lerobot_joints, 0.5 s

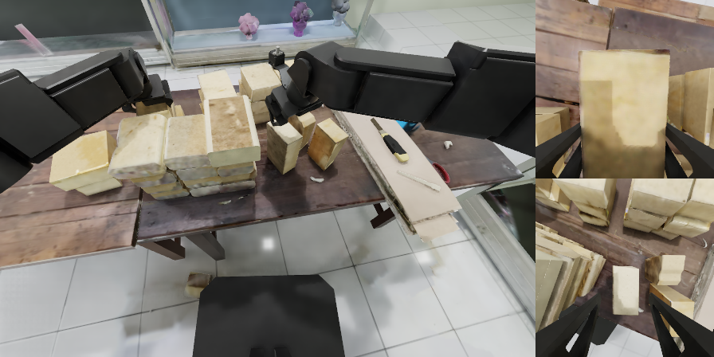R joints -71 25 87 -97 -74 -40 65, 601 -37 191, 31 20 -93, 54 -84 0, 69. L joints 59 -36 -66 65 72 44 -60, 710 339 127, 33 12 -93, 33 -94 0, 79. Torso joints 59. Base. Camera 215 25 545, 51 -3 -86, -2 -100 2
{"right_j1.pos": -70.7, "right_j2.pos": 24.5, "right_j3.pos": 86.9, "right_j4.pos": -97.4, "right_j5.pos": -74.5, "right_j6.pos": -39.9, "right_j7.pos": 64.6, "right_grip.pos": 69, "left_j1.pos": 59.3, "left_j2.pos": -35.6, "left_j3.pos": -66.4, "left_j4.pos": 64.6, "left_j5.pos": 71.9, "left_j6.pos": 44.2, "left_j7.pos": -60.4, "left_grip.pos": 79, "t1.pos": 59.4, "forward.pos": 0.0, "left.pos": 0.0, "turn_left.pos": 0.0}

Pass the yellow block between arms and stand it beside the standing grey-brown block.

{"right_j1.pos": -70.7, "right_j2.pos": 24.5, "right_j3.pos": 86.9, "right_j4.pos": -97.4, "right_j5.pos": -74.5, "right_j6.pos": -39.9, "right_j7.pos": 64.6, "right_grip.pos": 70, "left_j1.pos": 62.1, "left_j2.pos": -38.7, "left_j3.pos": -66.4, "left_j4.pos": 74.2, "left_j5.pos": 71.9, "left_j6.pos": 45.0, "left_j7.pos": -63.3, "left_grip.pos": 77, "t1.pos": 59.4, "forward.pos": 0.0, "left.pos": 0.0, "turn_left.pos": 0.0}
